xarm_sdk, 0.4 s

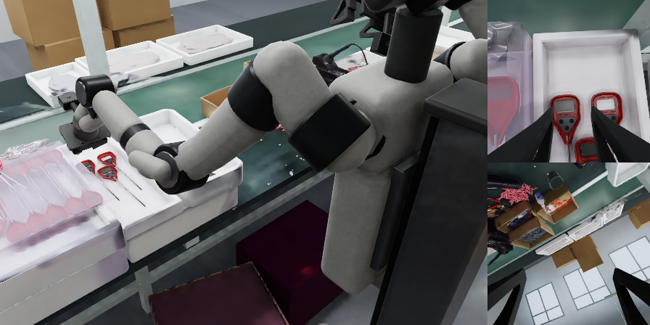R 277 -254 434, 77 3 -63, 30 86 41, 89. L 642 286 151, 56 -2 -83, -3 -100 1, 38. Camera -298 552 726, 63 -53 -57, -65 -76 0
right.set_servo_cartesian([276.8, -253.5, 433.7, 147.0, 41.0, 137.4])
right.set_gripper_position(842)
left.set_servo_cartesian([641.5, 285.8, 150.9, 179.5, -34.0, -1.7])
left.set_gripper_position(362)

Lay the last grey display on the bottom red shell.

right.set_gripper_position(840)
left.set_servo_cartesian([591.6, 233.4, 174.6, 181.6, -28.5, -24.0])
left.set_gripper_position(366)
